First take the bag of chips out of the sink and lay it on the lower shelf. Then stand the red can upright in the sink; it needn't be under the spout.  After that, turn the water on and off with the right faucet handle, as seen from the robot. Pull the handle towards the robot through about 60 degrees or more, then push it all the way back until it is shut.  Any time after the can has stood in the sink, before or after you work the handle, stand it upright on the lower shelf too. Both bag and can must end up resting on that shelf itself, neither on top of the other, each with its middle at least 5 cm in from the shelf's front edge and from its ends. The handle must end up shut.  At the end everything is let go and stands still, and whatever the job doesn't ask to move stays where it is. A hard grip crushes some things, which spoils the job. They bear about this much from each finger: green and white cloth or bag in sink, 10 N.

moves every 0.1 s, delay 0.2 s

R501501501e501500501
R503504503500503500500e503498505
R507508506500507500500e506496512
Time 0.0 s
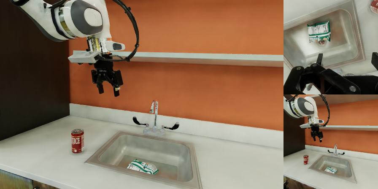C509 R465531392514597519417501556088e407444272

R512514510500511501500e510494520
R518520513499515501500e514492528
R524526517499519500500e518491537
R529531520498522500500e522491545
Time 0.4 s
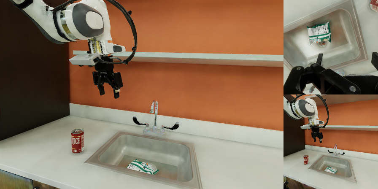C509 R465534393514597518421500561088e409443275

R533535523498525500500e526492552
R535540525498527500500e529494558
R536546526499528499500e530497562
R536551526499529499500e532501565
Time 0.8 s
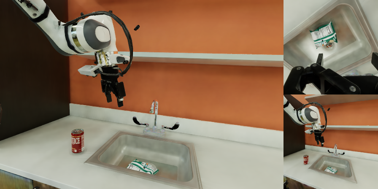C509 R471543397516598513436500577088e414441285

R535556524499530499500e532505567
R534559522499530499500e533509567
R533561521499530498500e532514567
R532563518500529498500e532518565
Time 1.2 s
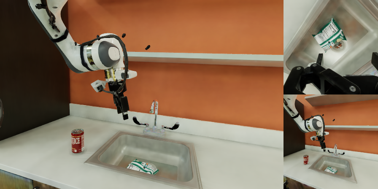C509 R479559402519598507461501592088e422441302

R530564516500528497500e530522562
R527563513500527497500e528524559
R523561511500525497500e526526554
R520557509501522497500e523527549
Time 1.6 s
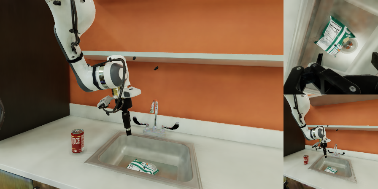C509 R487578405521598501489501599088e430445319

R518552508501520497500e520527543
R516546505501517497500e517525537
R514538505501515497500e514522531
R511529505501511497500e510518524
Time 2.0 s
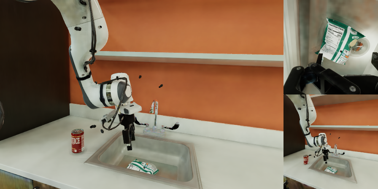C509 R490595405521598496512501599088e437452332

R509519505501508497500e506513517
R508509505501504498500e503508510
R507502505500502498500
R506499505
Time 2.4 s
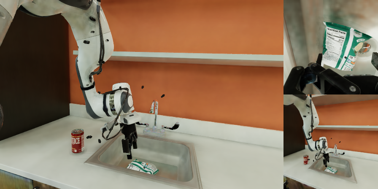C509 R492605405522597494523501597088e440457338

R505498505
R504498504
R504499503
R504499502
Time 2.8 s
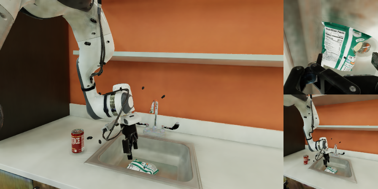C509 R493605406522597494523501597088e440458339

R503500501
R502500500
hold
hold
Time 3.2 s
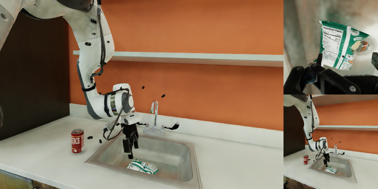C509 R493605406523597494524500597088e440458340

hold
hold
R503510499500501500490
R506521499500501500490
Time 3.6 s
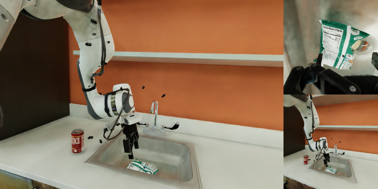C509 R494605406523597494524500597088e440458340

R509532499501501500493
R510539502
R510541503
R510539504
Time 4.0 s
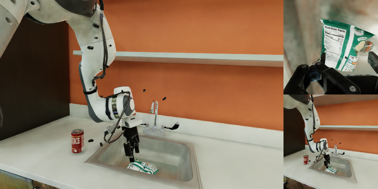C509 R495610405523597492525502597078e441461343

R508530505
R507521505
R505512505
R504507505
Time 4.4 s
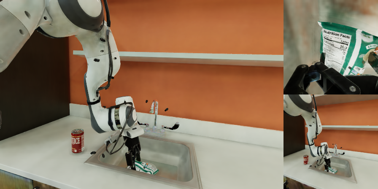C509 R497620404523597492526502597079e444467349

R502503505
R501502504
R501501504
R500501503
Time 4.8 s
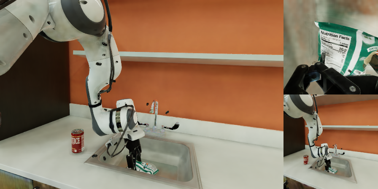C509 R498623405524597492525502597079e445469350

R500501503502500500467
R500502503502500500467
R500502502502500500470
R500501501501500500481
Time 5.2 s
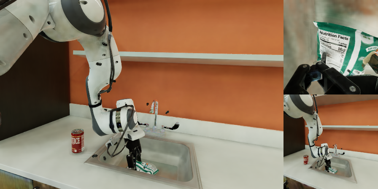C509 R498623405524597492525501597071e445469350

R500501500501500500491
hold
hold
hold
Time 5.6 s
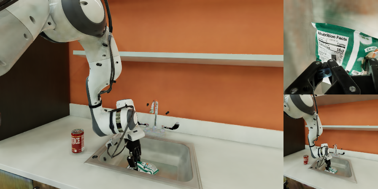C509 R498623406524597494525500597046e445470351

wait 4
R499489498
R499478498
R499459498
R499442497
R497430495
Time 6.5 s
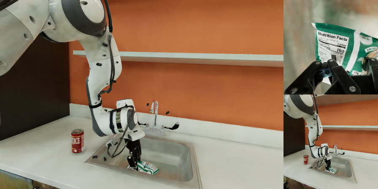C509 R499622406524597495526499597046e445469350

R494424494
R491428492498499503500
R490435491498499503500
R489456491498499504500
